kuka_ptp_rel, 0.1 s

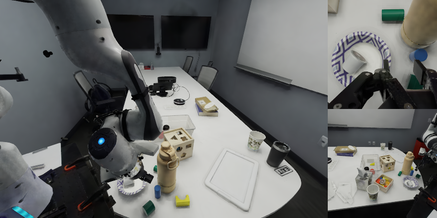R joints -25 20 1 -150 112 160 27, 349 -151 139, 39 17 -91, 30 -95 -5, 43. Camera 158 -478 657, 61 64 -46, 72 -69 0

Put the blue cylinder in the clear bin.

PTP_REL {A1 -0.48, A2 2.06, A3 -0.12, A4 1.39, A5 0.46, A6 -1.00, A7 -0.76}
GRIP(42.7)
